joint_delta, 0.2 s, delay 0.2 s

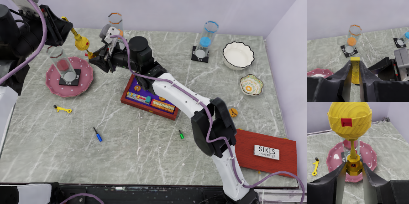R joints 40 136 111 21 -34 -3, 454 193 205, 28 96 -5, 96 -28 0, 25. L joints 1 85 86 -14 23 -8, 456 239 360, 90 -37 -21, -33 -92 23, 11. Camera 11 12 851, 40 -4 -92, 1 -100 5

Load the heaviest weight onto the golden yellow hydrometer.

R500500500500500500486 L496498492514491494489
